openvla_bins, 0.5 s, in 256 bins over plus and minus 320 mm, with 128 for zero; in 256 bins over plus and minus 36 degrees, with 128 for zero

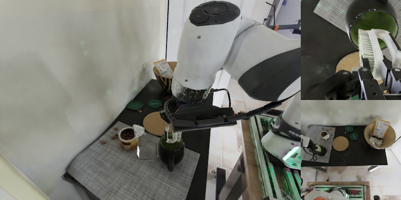R 92 81 484, -1 62 78, -99 8 -8, 19. Camera 540, -2 -83 -56

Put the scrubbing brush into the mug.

128 139 135 128 128 128 1
